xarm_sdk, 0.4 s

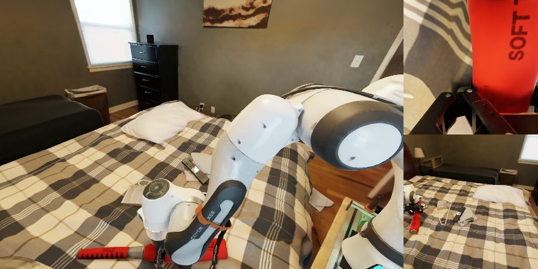R 464 451 6, 0 0 -100, -79 61 0, 55. Camera 173 565 691, 64 -58 -51, -64 -76 6
arm.set_servo_cartesian([463.9, 451.5, 6.0, -179.8, -0.1, -127.9])
arm.set_gripper_position(527)

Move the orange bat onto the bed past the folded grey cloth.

arm.set_servo_cartesian([462.0, 451.6, 89.3, -180.0, -0.2, -128.1])
arm.set_gripper_position(135)
